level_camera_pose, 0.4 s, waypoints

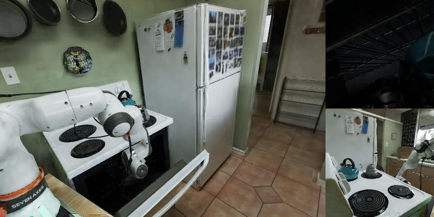R -333 795 920, -50 48 72, -86 -33 -38, 7. Camera 545, -3 37 93, 100 8 0
R417699480450548572414467462007

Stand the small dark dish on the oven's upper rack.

R414704484451543576413466464000
